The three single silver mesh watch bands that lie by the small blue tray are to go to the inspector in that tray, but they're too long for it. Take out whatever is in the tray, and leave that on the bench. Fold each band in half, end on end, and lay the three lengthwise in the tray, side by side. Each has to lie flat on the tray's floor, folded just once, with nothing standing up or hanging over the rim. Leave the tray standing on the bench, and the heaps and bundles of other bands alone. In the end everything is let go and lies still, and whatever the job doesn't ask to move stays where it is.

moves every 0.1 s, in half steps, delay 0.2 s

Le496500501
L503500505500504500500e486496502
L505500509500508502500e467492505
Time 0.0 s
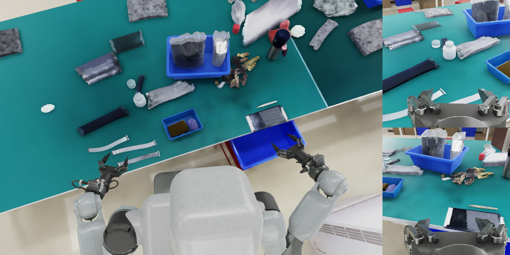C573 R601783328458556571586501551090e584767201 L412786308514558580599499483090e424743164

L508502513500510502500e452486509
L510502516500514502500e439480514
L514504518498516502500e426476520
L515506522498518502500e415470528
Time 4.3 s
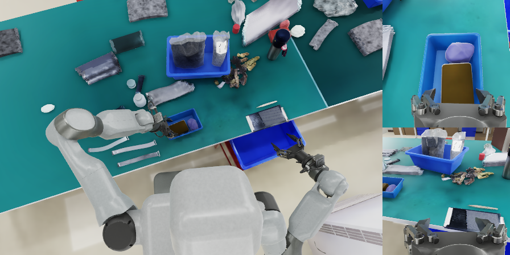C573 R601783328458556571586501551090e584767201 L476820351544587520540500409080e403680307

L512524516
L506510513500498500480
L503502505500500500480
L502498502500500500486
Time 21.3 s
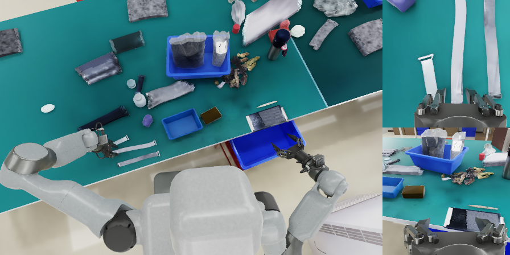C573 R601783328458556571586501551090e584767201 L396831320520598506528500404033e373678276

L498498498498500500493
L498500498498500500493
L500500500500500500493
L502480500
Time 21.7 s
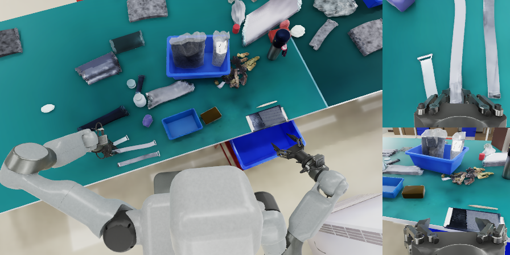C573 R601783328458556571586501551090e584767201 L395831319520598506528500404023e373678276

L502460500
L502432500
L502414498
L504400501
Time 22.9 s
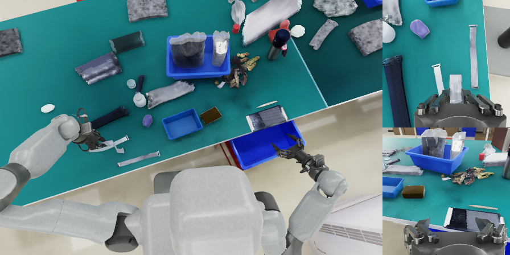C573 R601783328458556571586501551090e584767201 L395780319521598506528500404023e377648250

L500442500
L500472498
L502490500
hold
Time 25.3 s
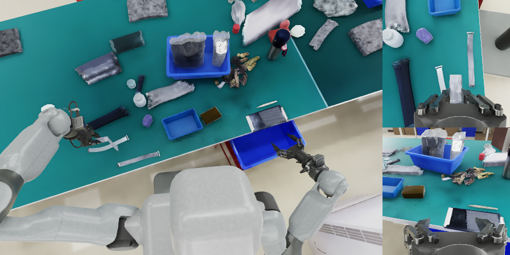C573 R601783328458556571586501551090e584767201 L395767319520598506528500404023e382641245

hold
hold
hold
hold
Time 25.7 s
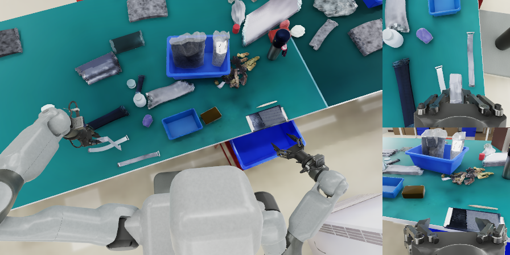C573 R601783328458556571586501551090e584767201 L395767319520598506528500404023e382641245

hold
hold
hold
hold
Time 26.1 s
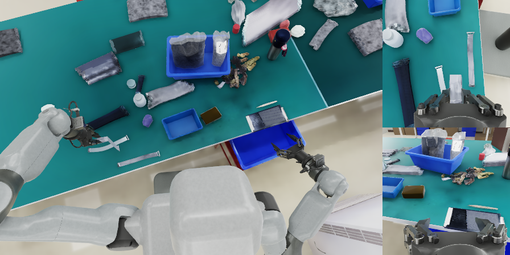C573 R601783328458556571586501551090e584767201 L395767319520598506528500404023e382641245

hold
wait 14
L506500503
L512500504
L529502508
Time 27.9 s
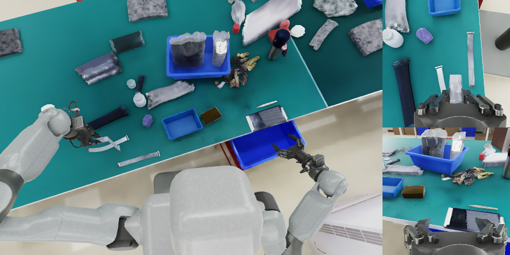C573 R601783328458556571586501551090e584767201 L396767320520598506528500404023e382641245

L542502514500498498490
L560502519
L572504522500498498490
L591504527
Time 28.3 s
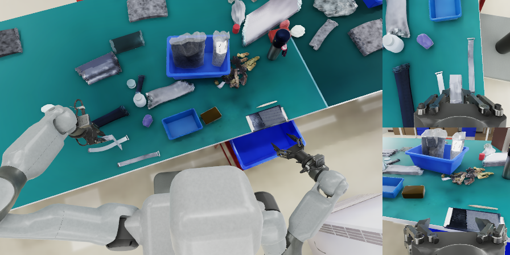C573 R601783328458556571586501551090e584767201 L404767323521598506530500405023e383640249

L601504531500498498490
L606502533
L607502531503500496504
L608502534503500496490
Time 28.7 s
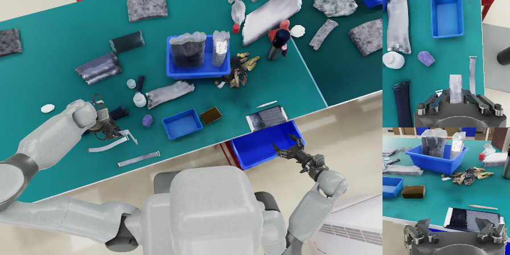C573 R601783328458556571586501551090e584767201 L424767329522597507532500405023e387639259

L607504531500498498493e553488570
L606504533500498498493e563484572
L600504534502500498493
L588502533502500498490
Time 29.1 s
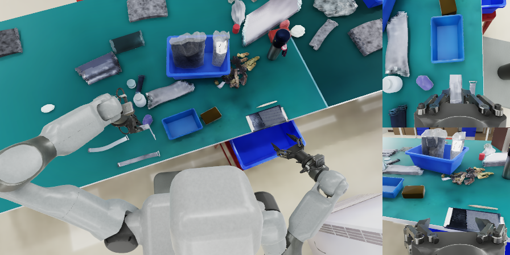C573 R601783328458556571586501551090e584767201 L447767336525597509534500406023e396638271

L579502529500498498490e564488549
L561502527e563484537
L545500523
L520512513
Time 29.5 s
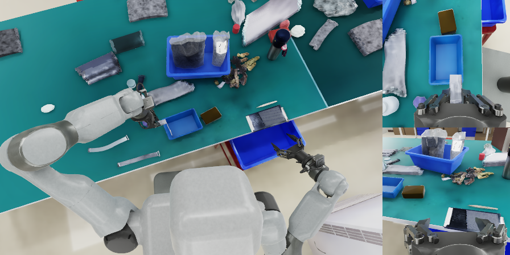C573 R601783328458556571586501551090e584767201 L464768341526596509535499406023e406636282

L501526504
L479542495e504508513
L465550489e496512512
L464556487
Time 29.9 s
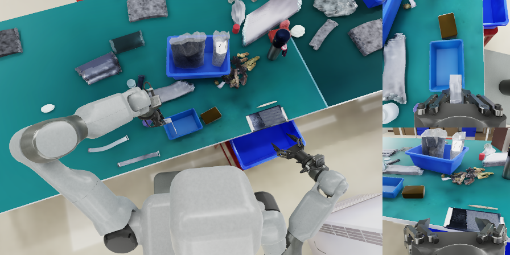C573 R601783328458556571586501551090e584767201 L466772342526596510535500406023e410638286

L471558488
L504540499
L533522511
L549508523
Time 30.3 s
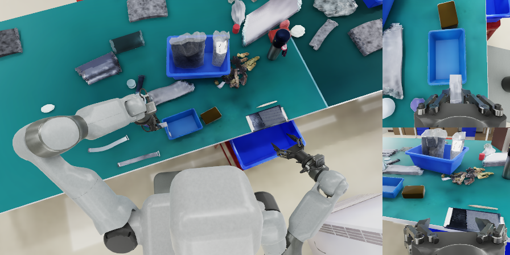C573 R601783328458556571586501551090e584767201 L461782340525596509535499406023e410641290

L547506523
L545508523
L545512523
L542522520502498498504
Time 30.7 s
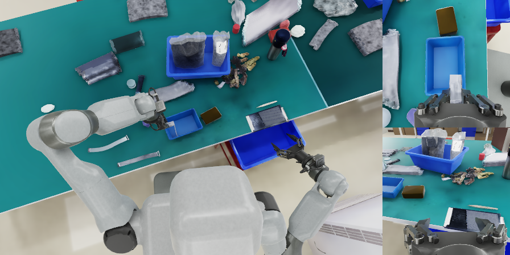C573 R601783328458556571586501551090e584767201 L471784344526596509535499406023e415644296

L538530520502498498490e510536532
L532538515500500500493e505542533
L532540515500500500494
L530542514500500500493
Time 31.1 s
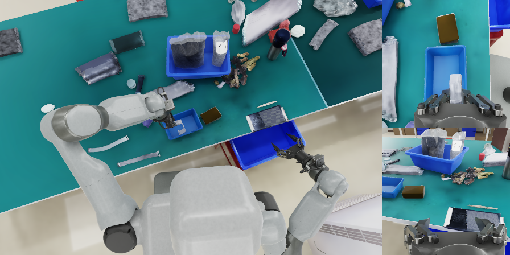C573 R601783328458556571586501551090e584767201 L479790347526596510536500407023e419650302

L530540516
L532538519
L534538519e506548527
L532540517e500554526
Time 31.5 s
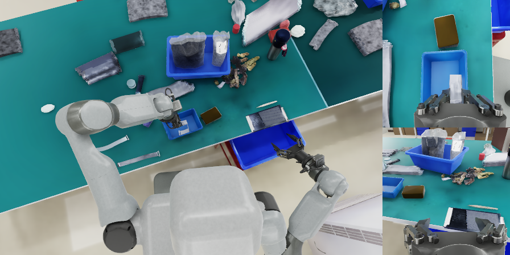C573 R601783328458556571586501551090e584767201 L486798349526596509535499406023e423658308

L530542514
L507548507500500502490
L486554500499500506490
L457562490499498510490
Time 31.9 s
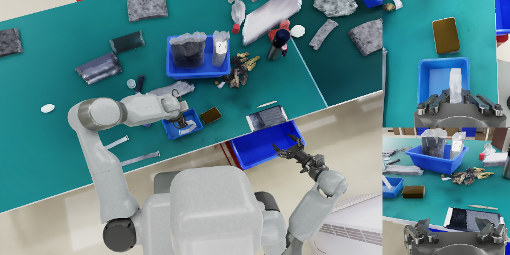C573 R601783328458556571586501551090e584767201 L491806351526596509535499406023e425667313

L444566482497500510490e480544509
L440560479497500506490e465544503
L446554482500498502504
L464544487
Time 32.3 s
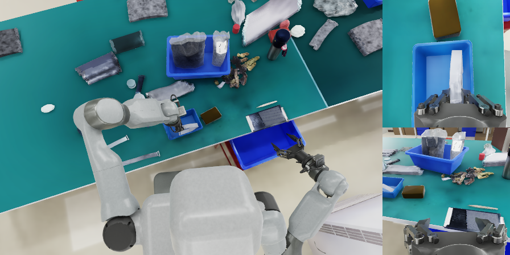C573 R601783328458556571586501551090e584767201 L482819348520598507535500406023e424674315

L478540487498498502490
L490522497500498500514
L493510503502500500509e488512498
L495502503500500500505e490508499
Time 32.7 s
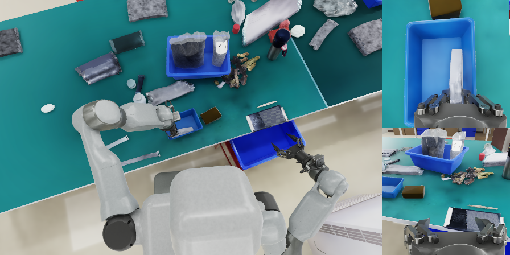C573 R601783328458556571586501551090e584767201 L477826346520598507535500406025e421679315

hold
hold
hold
L497480506
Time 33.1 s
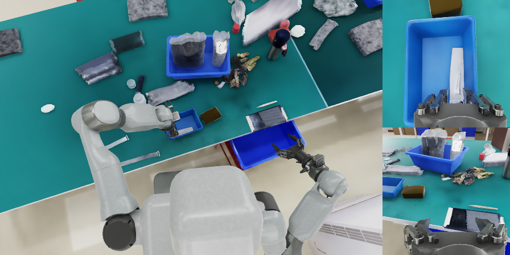C573 R601783328458556571586501551090e584767201 L477826346520598507535500406031e420678315

L495456509
L496428514502500500505
L496414512500500500505
L499426510500500498506
L499444510
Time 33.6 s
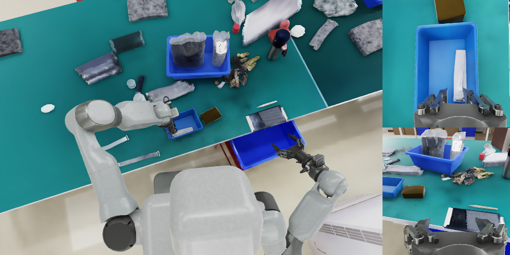C573 R601783328458556571586501551090e584767201 L476813348519598507536500407034e418672312

L500472500
L502490500e508488499
L501500496e510494501
hold
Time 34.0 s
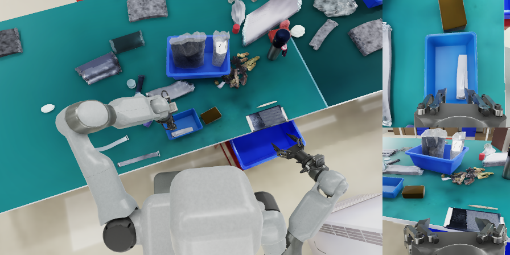C573 R601783328458556571586501551090e584767201 L476806350520598508536500407037e417665310

hold
hold
hold
hold
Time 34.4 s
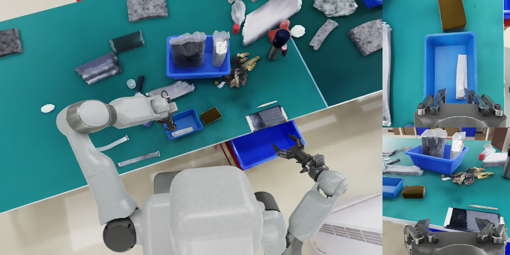C573 R601783328458556571586501551090e584767201 L475806350520598508536500407037e417664309

hold
L480506485
L458510472500502500500
L424518451
L406522438500502502500
L395528428e447488464
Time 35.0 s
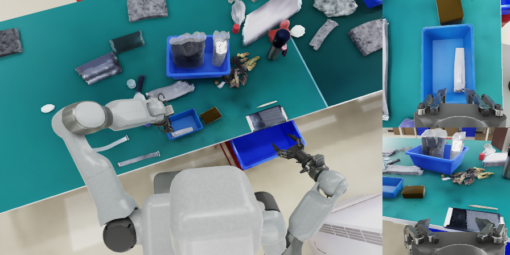C573 R601783328458556571586501551090e584767201 L467808345520598508534501406037e412664306

L395528426498502500500e445490460
L391528426
L391526426498500500500
L393526426500502500500
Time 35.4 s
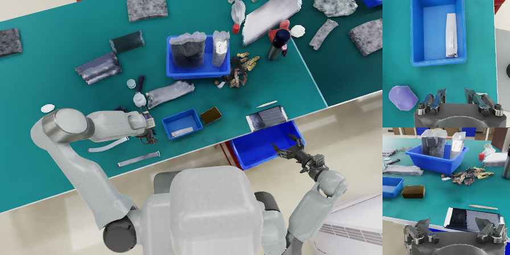C573 R601783328458556571586501551090e584767201 L445814330520598507532500405037e400662298

L391526428
L391526426498500502500
L391526430
L402524436500500500500
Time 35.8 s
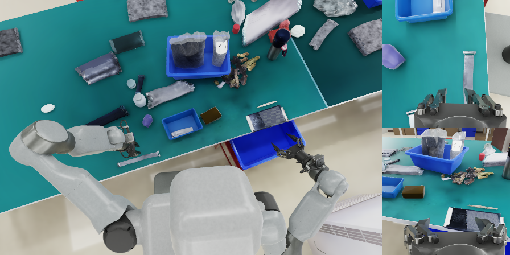C573 R601783328458556571586501551090e584767201 L423819315520598507530500405037e389662289

L411522445
L433516462500500502500
L449512475
L475506492
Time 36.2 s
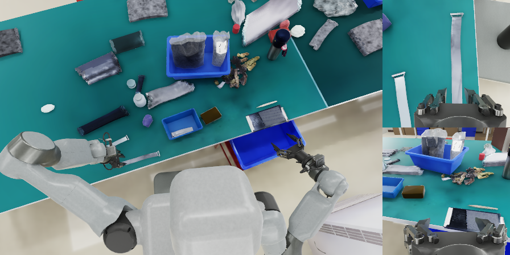C573 R601783328458556571586501551090e584767201 L406823303520598506529499404037e383663282

L488502498
L497500504
hold
hold
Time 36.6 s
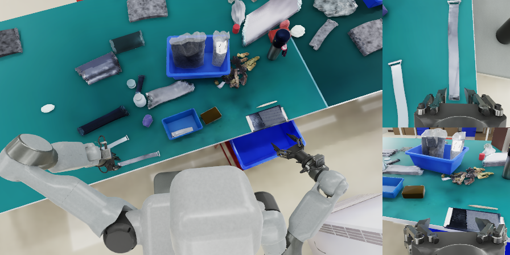C573 R601783328458556571586501551090e584767201 L403824302520598506529500404037e381664281

L499506504
L501510504
L504512503
L504512501
L502512500
L502512502
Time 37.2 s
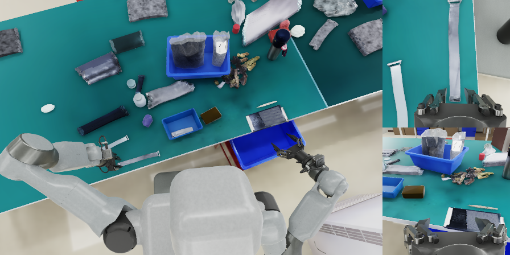C573 R601783328458556571586501551090e584767201 L404826302520598506529500404037e381666281

L501512504
L502510502
L502508502
L500508502
